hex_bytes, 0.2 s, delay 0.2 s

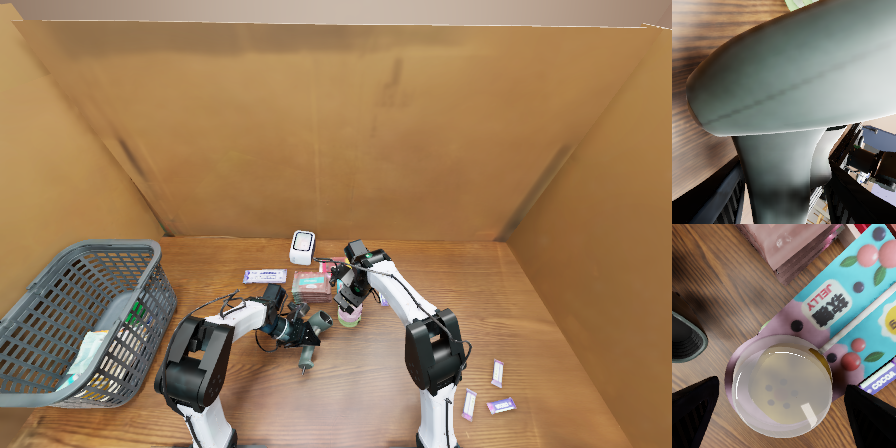R 59 783 438, -17 98 13, 66 1 75, 87. L -69 841 324, 74 67 -11, 66 -74 -7, 50. Camera 913, 1 71 71, 100 -1 0

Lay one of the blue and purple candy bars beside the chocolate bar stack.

8538176AE7CF8478291E6800800800800800800923
